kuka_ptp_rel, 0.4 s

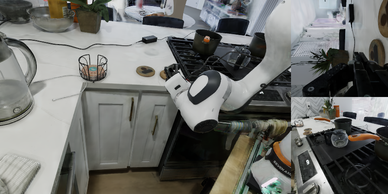R joints 12 2 17 -150 -112 103 65, 538 41 97, 81 -59 -5, -4 3 -100, 0. Camera 209 635 461, 45 -64 -62, -74 -66 14

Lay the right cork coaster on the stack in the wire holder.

PTP_REL {A1 -0.68, A2 0.05, A3 -0.18, A4 3.84, A5 7.59, A6 1.59, A7 3.86}
GRIP(35.4)
